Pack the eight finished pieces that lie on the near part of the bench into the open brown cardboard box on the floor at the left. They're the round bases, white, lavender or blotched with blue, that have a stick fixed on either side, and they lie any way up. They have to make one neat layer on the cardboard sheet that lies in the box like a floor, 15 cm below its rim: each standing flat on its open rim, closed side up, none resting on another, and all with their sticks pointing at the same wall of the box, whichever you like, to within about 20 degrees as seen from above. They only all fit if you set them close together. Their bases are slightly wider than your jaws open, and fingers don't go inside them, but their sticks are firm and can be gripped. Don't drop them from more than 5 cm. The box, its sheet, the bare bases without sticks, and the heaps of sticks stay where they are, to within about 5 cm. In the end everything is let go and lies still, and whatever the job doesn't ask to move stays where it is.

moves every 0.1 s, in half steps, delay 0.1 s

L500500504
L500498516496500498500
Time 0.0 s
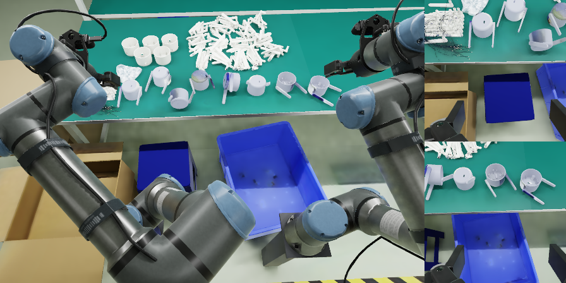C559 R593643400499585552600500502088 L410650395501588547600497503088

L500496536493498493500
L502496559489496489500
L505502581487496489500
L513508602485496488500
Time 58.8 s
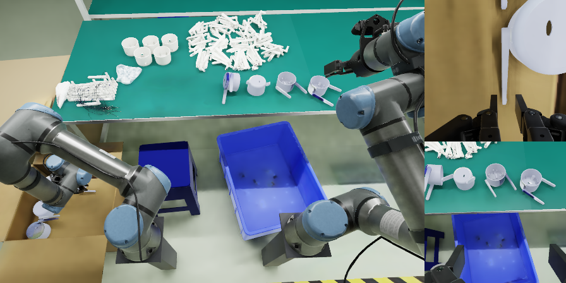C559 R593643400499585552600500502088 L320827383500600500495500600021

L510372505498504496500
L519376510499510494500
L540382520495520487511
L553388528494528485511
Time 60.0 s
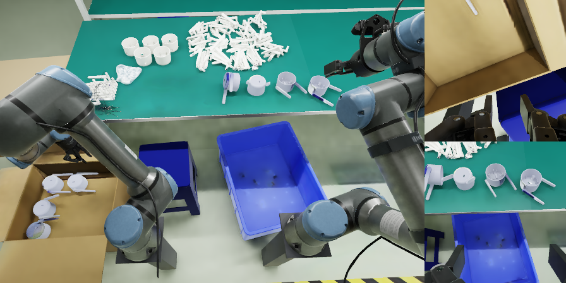C559 R593643400499585552600500502088 L351765398531594484547500588032

L574396538503534474500
L572394538503534472500
L572394538505534472500
L572394538505534470500
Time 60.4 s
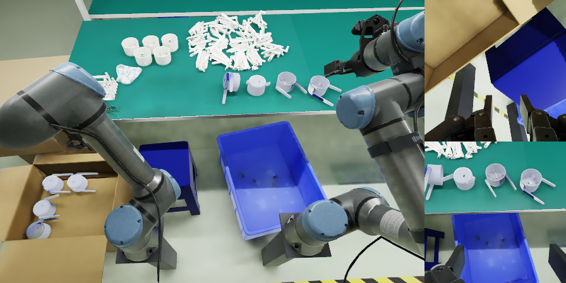C559 R593643400499585552600500502088 L362749403542588478561490578032

L574396538507532471500
L574396538507532469500
L561414531507526475500
L546434525506520481500
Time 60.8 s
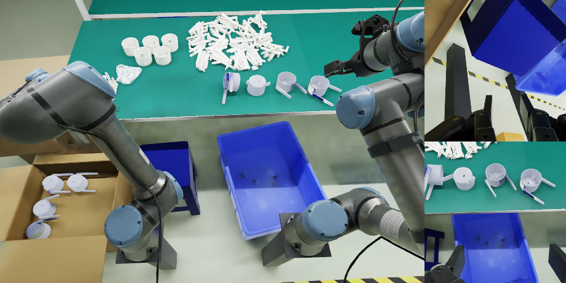C559 R593643400499585552600500502088 L375731410553580472572475564032

L523466513505510490500
L509484507502504496500
hold
hold
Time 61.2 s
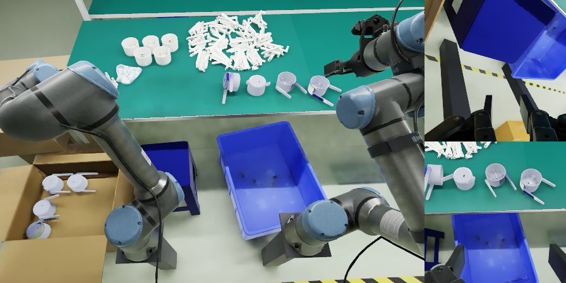C559 R593643400499585552600500502088 L378727411555578471574471561032

hold
L509498511502502496500
L534494542507510489500
L571490586515520475500
L615488627520530464500
L656486654525538454500
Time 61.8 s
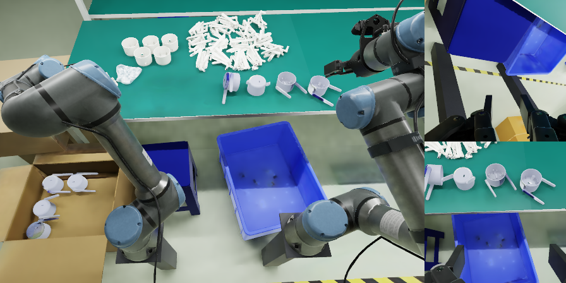C559 R593643400499585552600500502088 L392725428563571470575454548032

L697484668528542447500
L733482670531542441500
L762484659529538439500
L780488641527534441500
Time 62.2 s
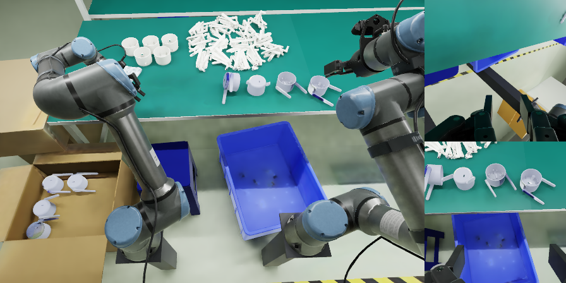C559 R593643400499585552600500502088 L428722454576554465563426521032

L787492614524530444500
L780498587522524448500
L761502559519518456500
L723506536514514463500
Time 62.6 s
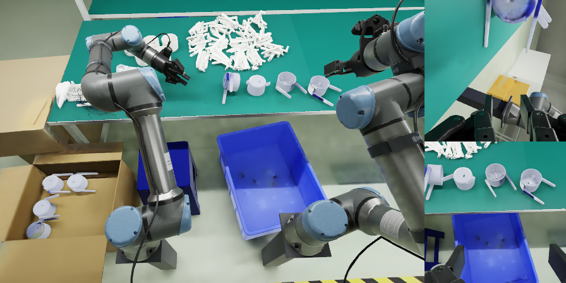C559 R593643400499585552600500502088 L484721473585531457534406500032

L673508519511510473500
L608508510506506483500
L548506503503502492500
L512502501
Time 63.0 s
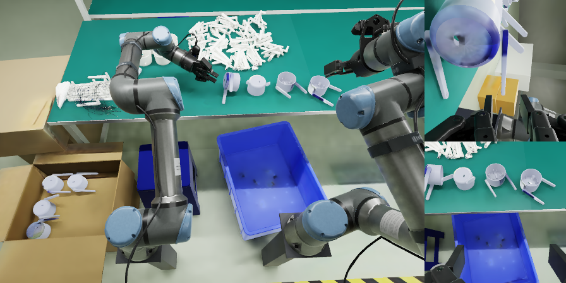C559 R593643400499585552600500502088 L502721475586524455525403495032

hold
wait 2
L513504495
L523506490
L530508485
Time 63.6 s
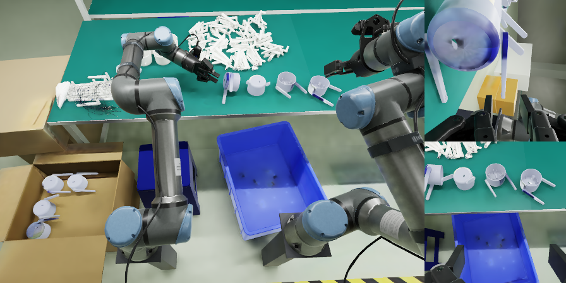C559 R593643400499585552600500502088 L504723474586524455524403495032

L526502487500498502500
L526504487
L528504487
L530504487
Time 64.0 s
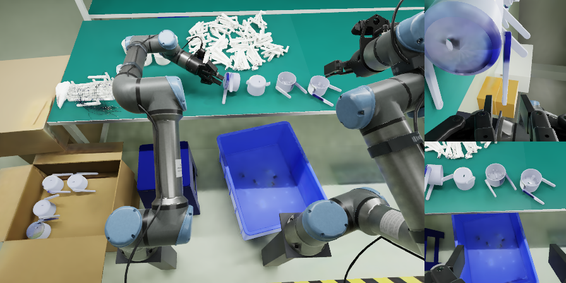C559 R593643400499585552600500502088 L509724471586525456525403495032

L525504489
L525504489
L528504487
L530504485
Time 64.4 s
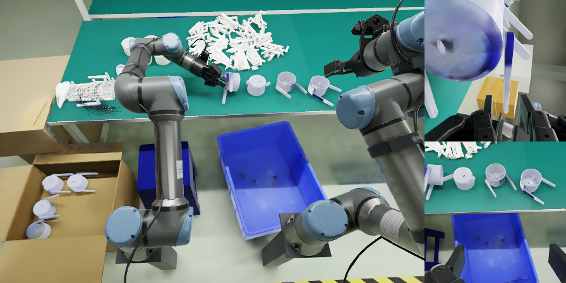C559 R593643400499585552600500502088 L514725469586525456525403495032

L526504487
L524504486
L524504486
L521502490
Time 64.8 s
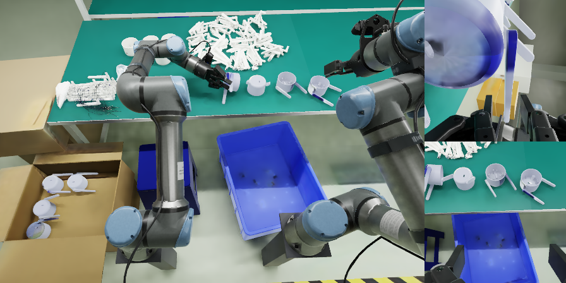C559 R593643400499585552600500502088 L518726467586525456525403495032

L515502494
L506500497500500500468
L504498498500500500468
L502496500500500500470
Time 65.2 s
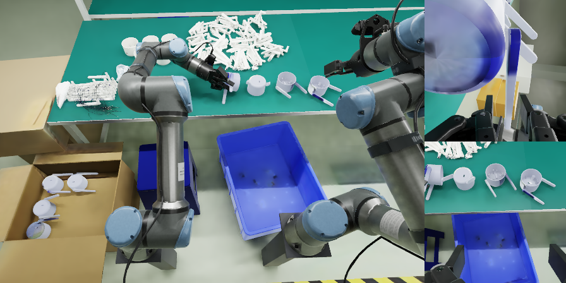C559 R593643400499585552600500502088 L520727466586525456525403495014

L502496500500500500486
hold
L500500500
hold
L500500500500500500514
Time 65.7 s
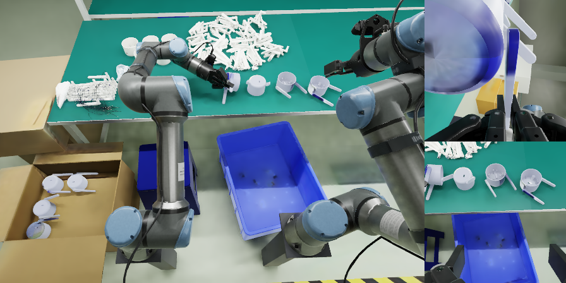C559 R593643400499585552600500502088 L520727466586524456525403496008

L500480500500500500492
L500460498500500500492
L492432485498498504483
L485420474495496508492
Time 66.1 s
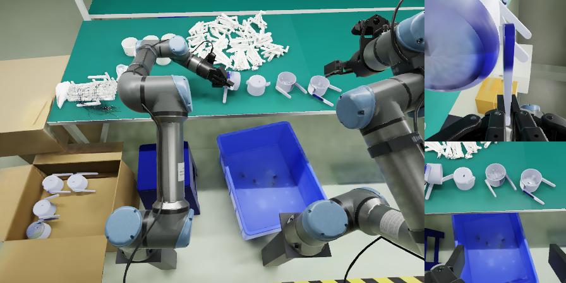C559 R593643400499585552600500502088 L520721465586525456525403496008

L468416446491494513492
L459422429488492517492
L447426410484488520492
L446428406483486522492
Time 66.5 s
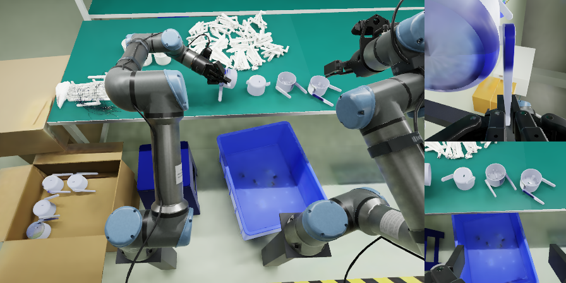C559 R593643400499585552600500502088 L513707453586530458535406505008

L444428401481486524492
L444428401483486524492
L444428403483484522492
L442428403483484522493
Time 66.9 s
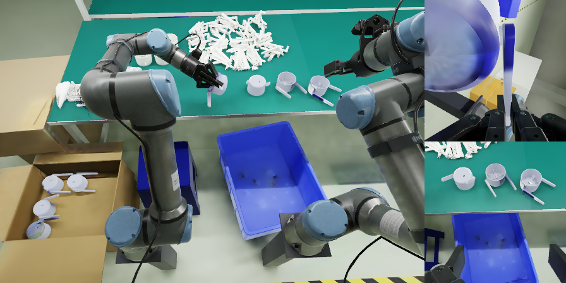C559 R593643400499585552600500502088 L503694436584538462547414519008

L444428401482484520493
L444428401482484522493
L444430401484482520492
L444430401483482522493
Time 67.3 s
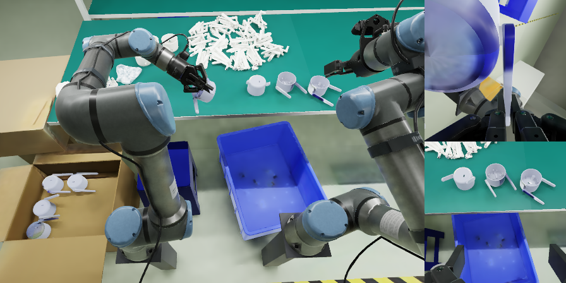C559 R593643400499585552600500502088 L493681418582545466556424533008

L444430401484482520493
L444430401484482520493
L455442419486484517493
L465456436489486513493
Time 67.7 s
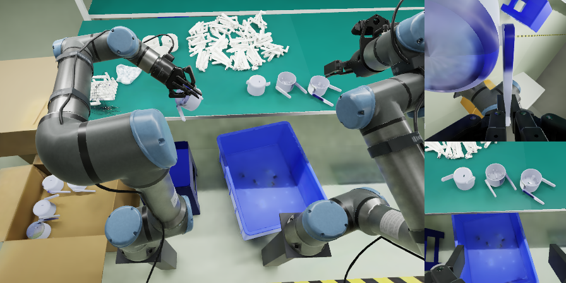C559 R593643400499585552600500502088 L483669400580552470560435546008

L481478468493492505493
L491490487
hold
hold
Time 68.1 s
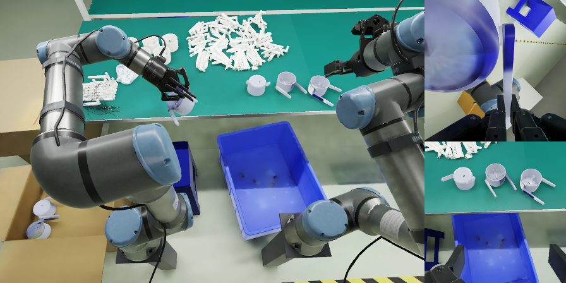C559 R593643400499585552600500502088 L481666396580554472560438550008

hold
L491508507
L465528526500496504493
L422558554499490508493
L373592577497482514493
L328622588494476517493
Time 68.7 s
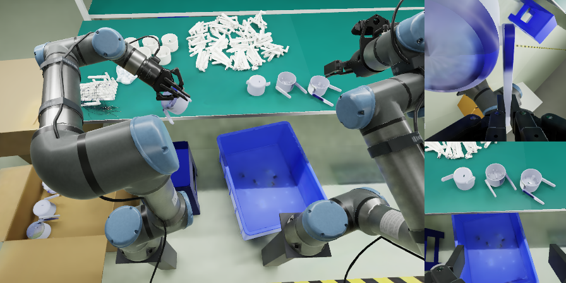C559 R593643400499585552600500502088 L469674404579557476560440554008

L288652586492470519493
L251676572490466521493
L331620538491476513493
L315632520490476515493
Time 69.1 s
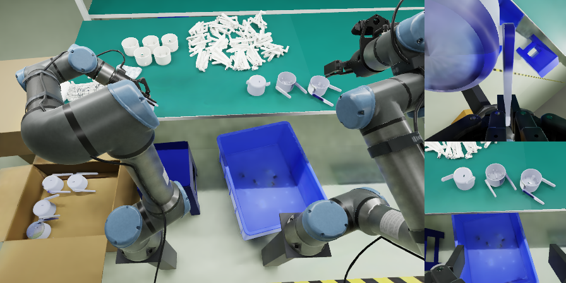C559 R593643400499585552600500502088 L429702418575565487555451568008

L281660498488470519493
L301642495488474517493
L305648465486470517493
L282670434484466518493
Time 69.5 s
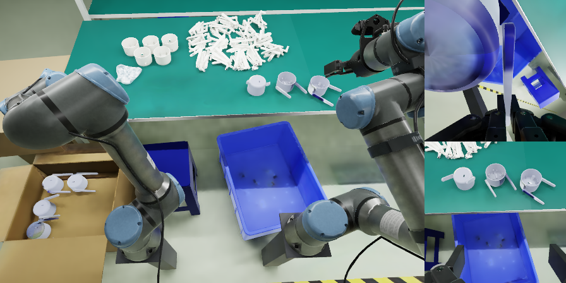C559 R593643400499585552600500502088 L399724417570571493548460578008

L307652439486470515493
L324650413484470514493
L320666382482466514493
L341648390482470514493
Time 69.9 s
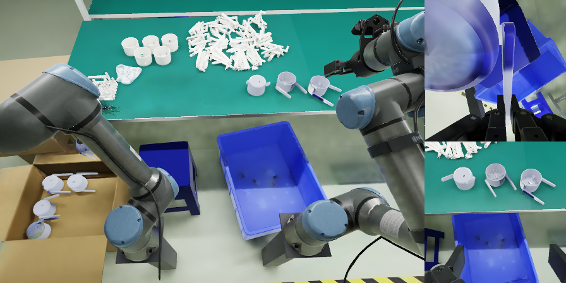C559 R593643400499585552600500502088 L359757401562578501533473591008

L368638379483472510493
L377646356481470512493
L391628370485472510493
L421614373485474508493
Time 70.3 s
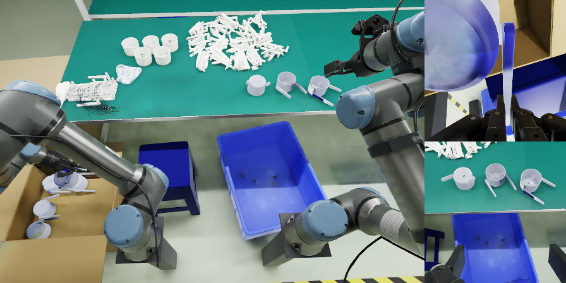C559 R593643400499585552600500502088 L336783376556583502516486598008

L432614364485474508493
L422642325479466510493
L451614354481472508493
L474584391485478504493
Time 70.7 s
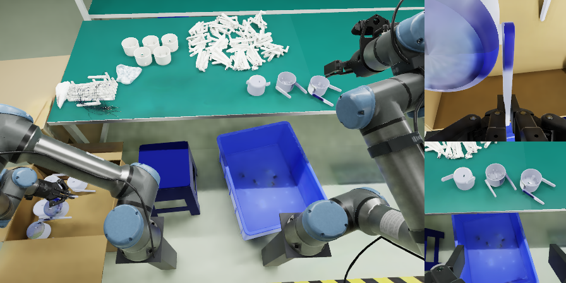C559 R593643400499585552600500502088 L324803352551586503500496600008

L487552432492488503493
L495522471
L499506494
L502500498
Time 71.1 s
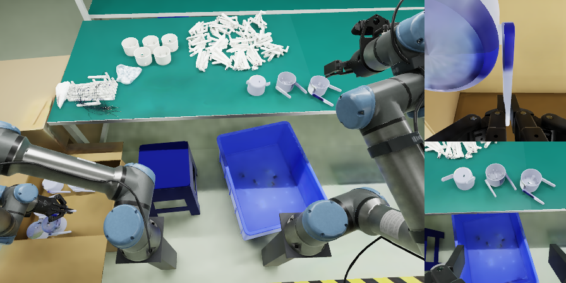C559 R593643400499585552600500502088 L323809343550587503495500600008

hold
hold
hold
hold
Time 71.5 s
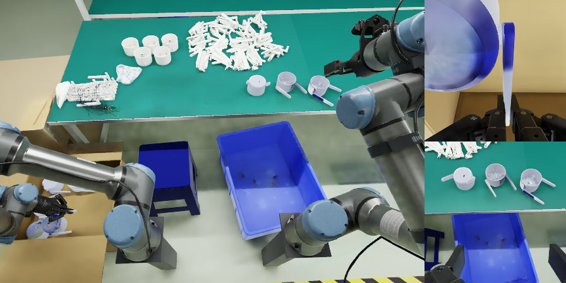C559 R593643400499585552600500502088 L323810343550587503495500600008

L498512500
L498524500
L498534500
L500524500
L500524500
L500528500
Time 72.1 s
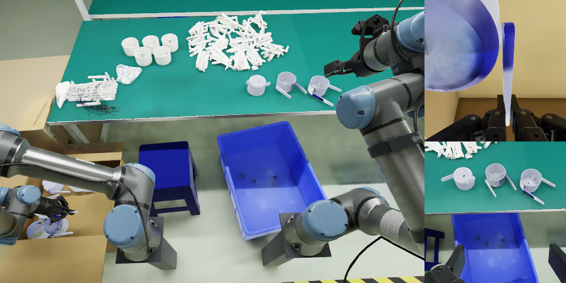C559 R593643400499585552600500502088 L323814343550587503495500600008

L500536500
L500526500
L500524500
L500526500
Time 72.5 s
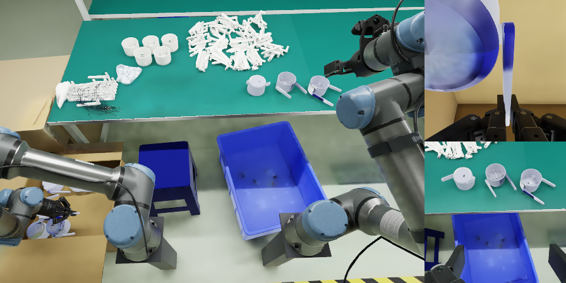C559 R593643400499585552600500502088 L323819343550587503495500600008

L500534500
L500526500
L500526500
L502528500
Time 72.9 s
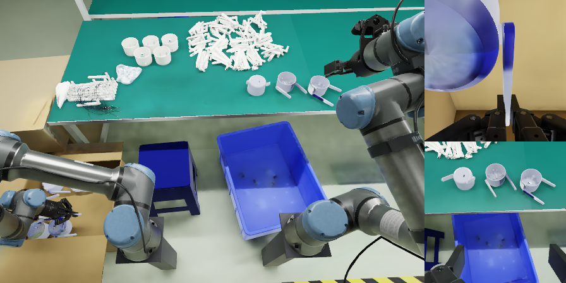C559 R593643400499585552600500502088 L322824343550587503495500600008

L502534500
L502524500
L500524500
L500528500
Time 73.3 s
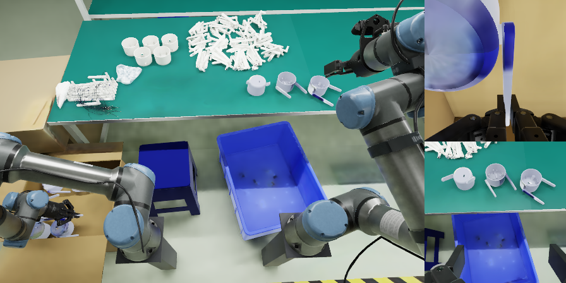C559 R593643400499585552600500502088 L323829343550587503495500600008

L500536500
L500526500
L502522500
L502524500
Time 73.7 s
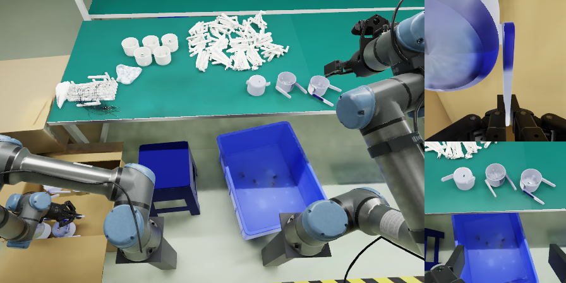C559 R593643400499585552600500502088 L322834343550587503495500600008

L502524500
L500518500
L500508500
L500504500
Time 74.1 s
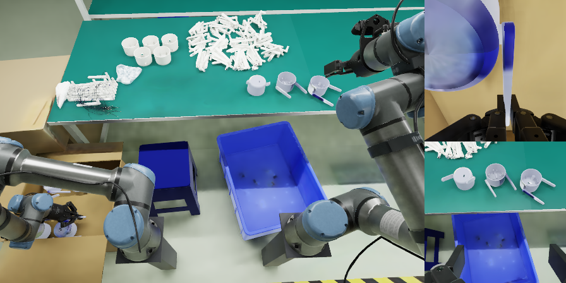C559 R593643400499585552600500502088 L323837343550587503495500600008

L500502500500500500514
L502502500500500500514
L502502500500500500514
hold
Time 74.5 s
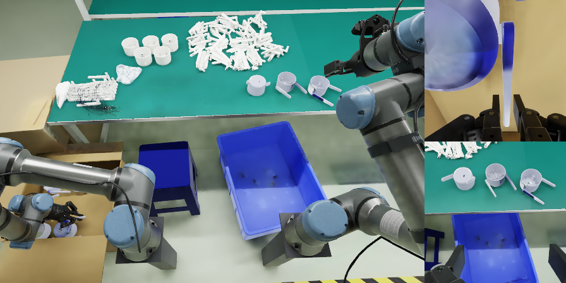C559 R593643400499585552600500502088 L322837343550587503495500600021

L502476500
L502450500
L510412505502504500500
L515396512504506502500
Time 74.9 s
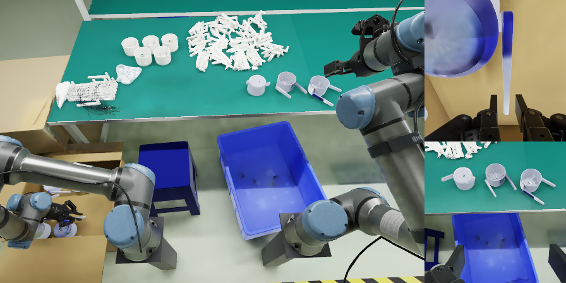C559 R593643400499585552600500502088 L323830343550587503495500600021

L534388524508514505511
L547392531509518507511
L560394539513524509510
L564396541513524509500
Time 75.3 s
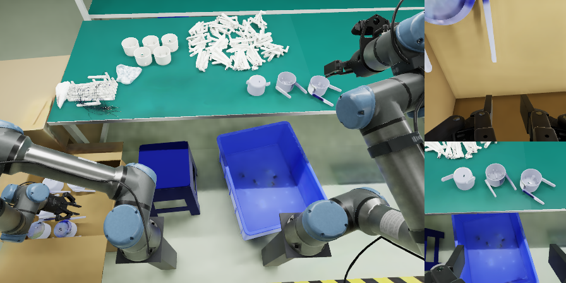C559 R593643400499585552600500502088 L331811348547588502506495600032

L565396545513526509500
L565396545513526509500
L566396543513526509500
L568398544513526509500
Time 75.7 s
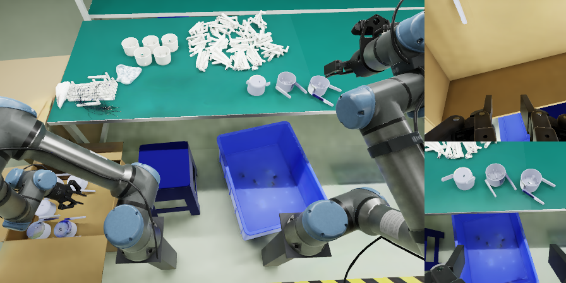C559 R593643400499585552600500502088 L343792356542591502522487597032

L570398544511526509500
L570396544511528511500
L570396544511528509500
L568396544511528509500
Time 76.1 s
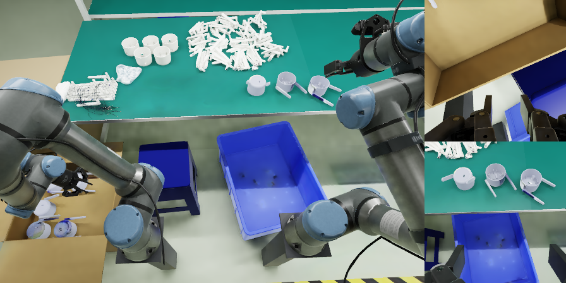C559 R593643400499585552600500502088 L357771364537593502541482589032

L568398544509526509500
L570398542509526511500
L570398544509528509500
L570398544509528509500
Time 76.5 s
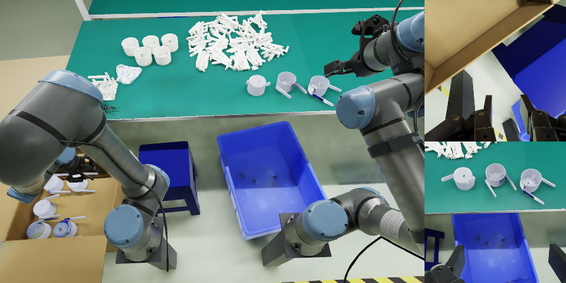C559 R593643400499585552600500502088 L368755371532595501555481581032

L556416536507524507500
L543434527507518507500
L523468515504508502500
L509486507
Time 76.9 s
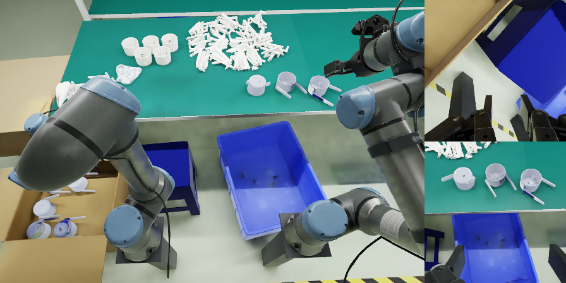C559 R593643400499585552600500502088 L377742376528596502565480573032

hold
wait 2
L499496506
L495490524500506502500
L493482549500510504500
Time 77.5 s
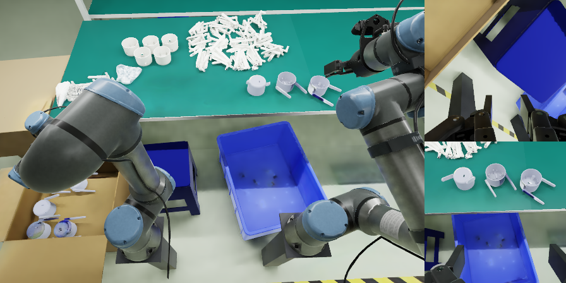C559 R593643400499585552600500502088 L376742379528596501566480572032

L493474580498516504500
L499468606497520506500
L507462636497524508500
L525458660497528510500
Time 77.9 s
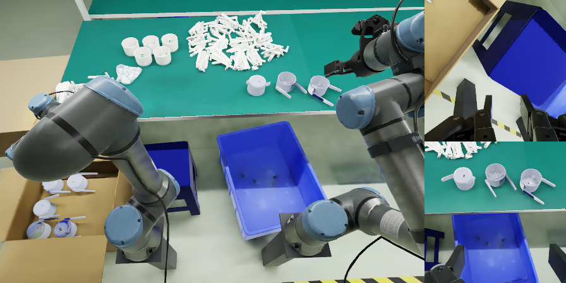C559 R593643400499585552600500502088 L376737395525597497574483565032

L551454683497530510500
L583452700499534510500
L618452710501536510500
L656452712501536510500
